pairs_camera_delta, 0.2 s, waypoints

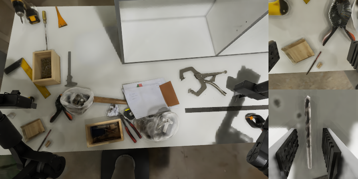R 626 33 896, -2 25 97, 92 39 -8, 28. L -493 74 671, 0 26 97, 100 0 0, 80. Camera 870, 3 -25 -97

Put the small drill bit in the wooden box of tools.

R: position x=+0 y=+0 z=-1 rotation rx=-0.2 ry=-0.2 rz=-0.3 grip=-28 | L: position x=-2 y=+0 z=+0
